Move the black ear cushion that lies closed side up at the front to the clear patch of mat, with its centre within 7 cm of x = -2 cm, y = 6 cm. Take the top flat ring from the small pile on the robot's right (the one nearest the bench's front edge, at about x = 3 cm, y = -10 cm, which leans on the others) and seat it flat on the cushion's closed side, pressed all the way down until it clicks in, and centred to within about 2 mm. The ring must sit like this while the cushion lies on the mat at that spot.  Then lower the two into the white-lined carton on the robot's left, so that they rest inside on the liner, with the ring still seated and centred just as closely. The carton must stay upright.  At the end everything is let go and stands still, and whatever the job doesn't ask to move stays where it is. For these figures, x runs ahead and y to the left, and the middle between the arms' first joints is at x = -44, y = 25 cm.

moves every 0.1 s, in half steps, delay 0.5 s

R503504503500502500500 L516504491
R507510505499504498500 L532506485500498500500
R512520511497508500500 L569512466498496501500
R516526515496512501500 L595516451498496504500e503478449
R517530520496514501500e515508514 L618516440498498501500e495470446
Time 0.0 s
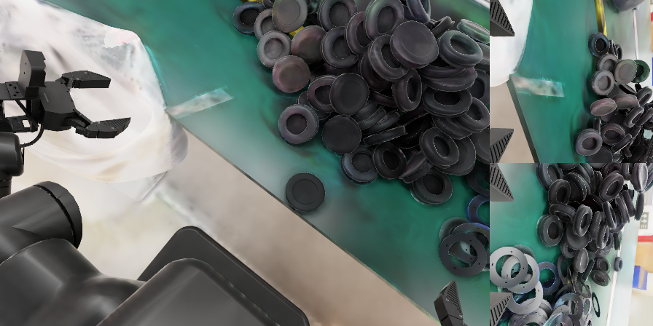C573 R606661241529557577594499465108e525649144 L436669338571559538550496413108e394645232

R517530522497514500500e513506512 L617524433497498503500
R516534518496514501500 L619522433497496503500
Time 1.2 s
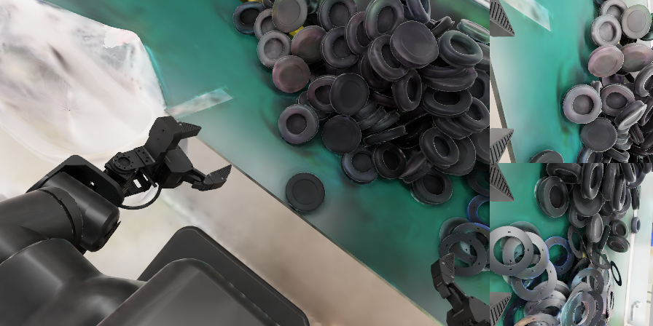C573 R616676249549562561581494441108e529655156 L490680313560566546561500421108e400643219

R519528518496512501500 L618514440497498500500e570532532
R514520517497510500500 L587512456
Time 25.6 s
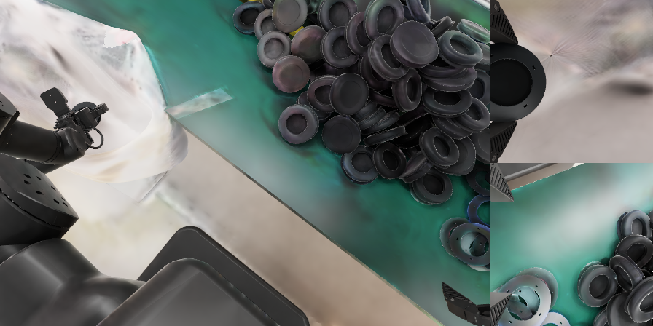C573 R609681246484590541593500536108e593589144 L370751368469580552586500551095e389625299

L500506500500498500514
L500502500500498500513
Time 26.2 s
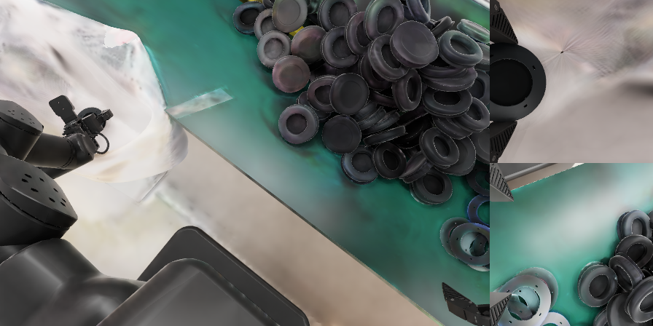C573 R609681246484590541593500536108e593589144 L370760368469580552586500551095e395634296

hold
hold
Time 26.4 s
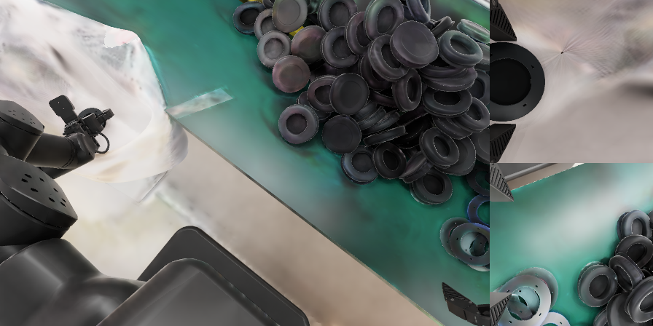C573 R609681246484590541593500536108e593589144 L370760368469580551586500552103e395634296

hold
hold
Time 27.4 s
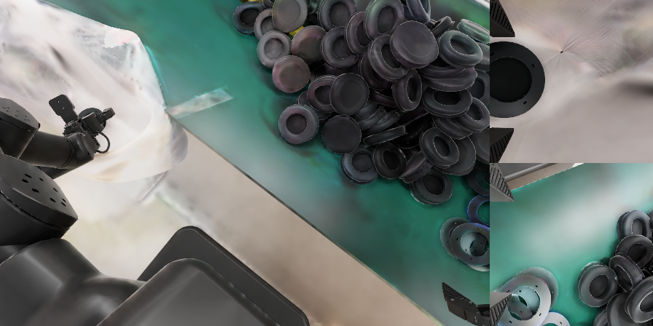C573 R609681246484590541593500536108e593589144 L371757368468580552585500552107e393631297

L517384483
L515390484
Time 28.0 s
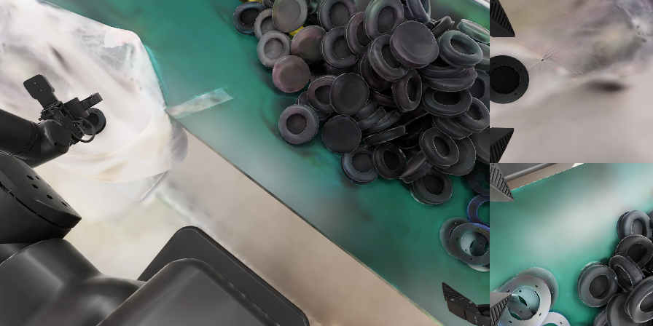C573 R609681246484590541593500536108e593589144 L373725365468579552585500552107e381599303

L500500497
hold
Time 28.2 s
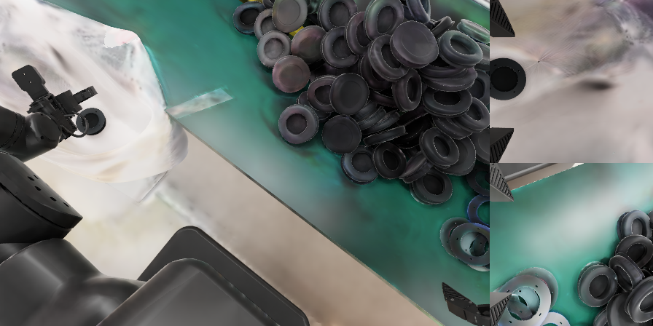C573 R609681246484590541593500536108e593589144 L375715364468579552586500552107e380589304

hold
hold
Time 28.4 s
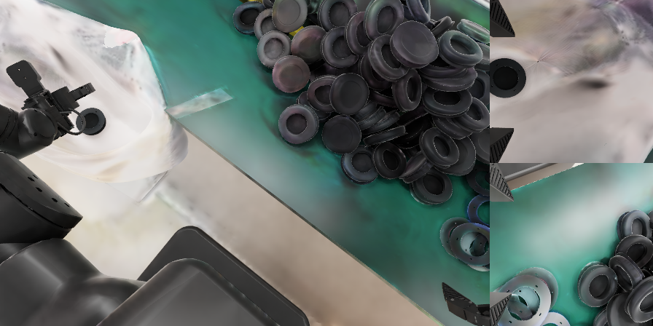C573 R609681246484590541593500536108e593589144 L376711363469580552586500552107e380585304

hold
hold
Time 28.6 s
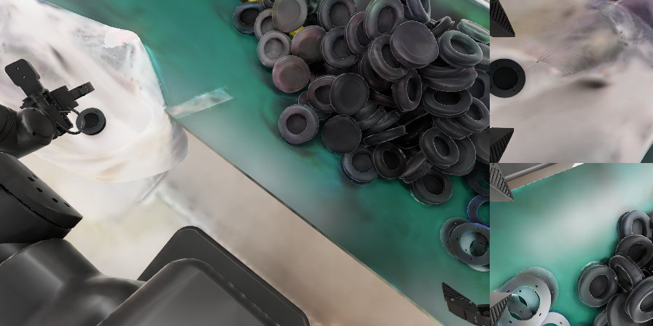C573 R609681246484590541593500536108e593589144 L375710363469580552586500552107e380584304

hold
hold
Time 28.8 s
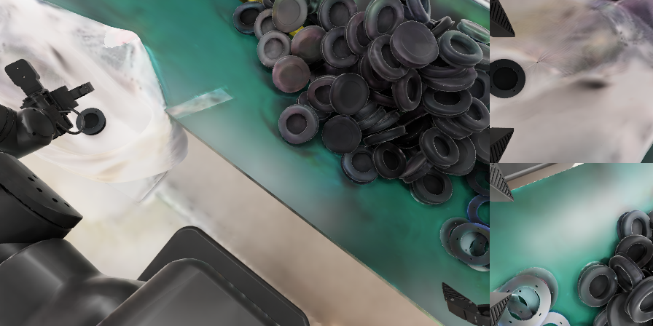C573 R609681246484590541593500536108e593589144 L375710363469580551586500552107e380584304

hold
hold
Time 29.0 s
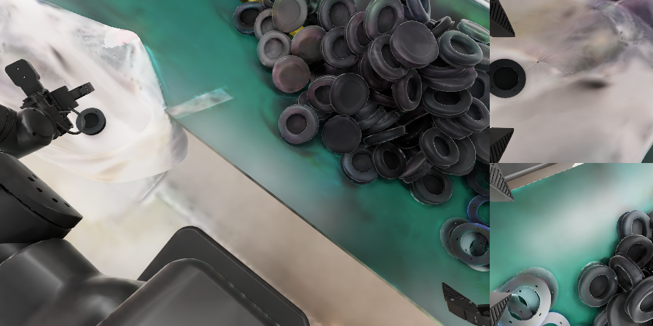C573 R609681246484590541593500536108e593589144 L376710363469580551586500552107e380584304

hold
hold
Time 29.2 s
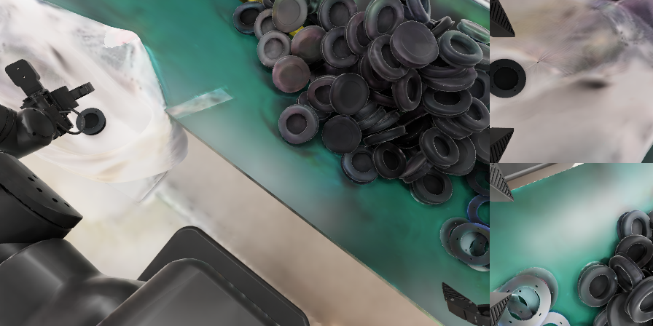C573 R609681246484590541593500536108e593589144 L376710362469580551586500552107e380584304

hold
hold
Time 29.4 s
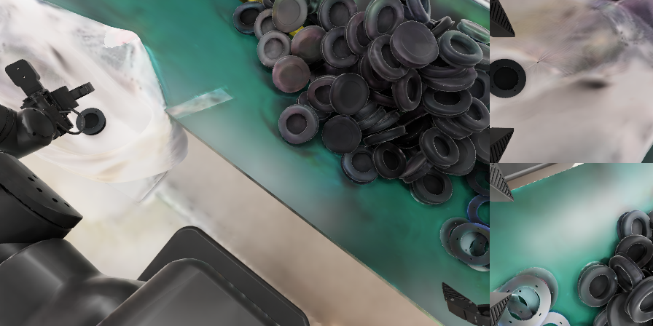C573 R609681246484590541593500536108e593589144 L376710362469580551586500552107e380584304

hold
hold
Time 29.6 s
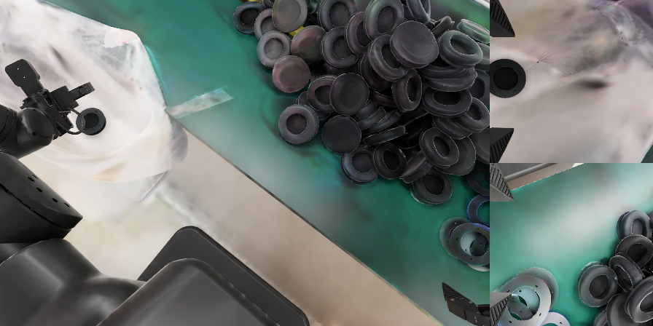C573 R609681246484590541593500536108e593589144 L376710363469580551586500552107e380584304

done
